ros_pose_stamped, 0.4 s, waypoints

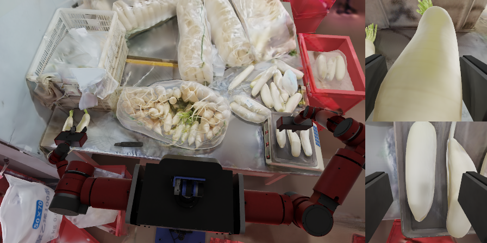R 465 -542 215, 17 -11 -98, -2 -99 11, 59. L 417 686 76, 86 0 -50, 1 -100 1, 59. Camera -104 13 1317, 45 3 -89, 9 -100 1
right_pose: {position: {x: 0.4653, y: -0.5418, z: 0.2148}, orientation: {x: 0.995, y: -0.006, z: 0.083, w: 0.055}}
right_gripper: {position: 0.0585}
left_pose: {position: {x: 0.4173, y: 0.6858, z: 0.0764}, orientation: {x: 0.867, y: 0.006, z: 0.498, w: 0.003}}
left_gripper: {position: 0.0586}

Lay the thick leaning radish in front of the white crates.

right_pose: {position: {x: 0.4658, y: -0.5414, z: 0.2151}, orientation: {x: 0.995, y: -0.011, z: 0.087, w: 0.052}}
right_gripper: {position: 0.0572}
left_pose: {position: {x: 0.4144, y: 0.6956, z: 0.0684}, orientation: {x: 0.871, y: 0.014, z: 0.491, w: -0.011}}
left_gripper: {position: 0.0178}
